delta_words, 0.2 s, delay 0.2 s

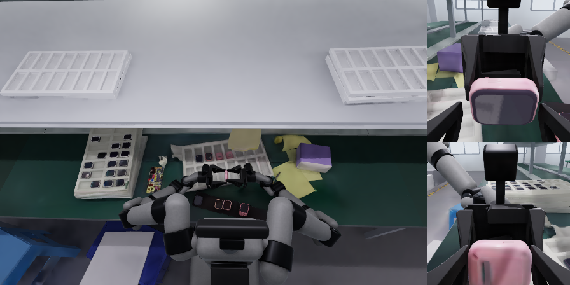R 44 1039 444, -100 -6 3, 3 1 100, 49. L 28 1058 447, 100 -6 -2, -2 0 -100, 63. Camera 1220, -2 85 52, 100 3 0

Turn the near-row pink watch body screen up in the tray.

R close 41 L right 1 near 1 tipaway 0 close 2
